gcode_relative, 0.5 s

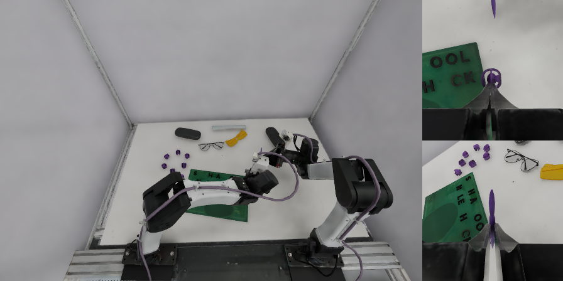R 368 -160 128, 37 92 -11, 85 -39 -35, 6. L 257 -111 94, 73 -29 -62, -35 -94 3, 1. Camera -115 52 825, 64 3 -76, 1 -100 -3

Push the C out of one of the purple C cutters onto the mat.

T1 G91 G1 X0.5 Y0.2 Z0.1 A-0.4 B-0.3 C0.1 S0.0
T2 G91 G1 X-12.5 Y-49.4 Z-4.7 A-1.7 B-0.7 C-6.3 S0.0
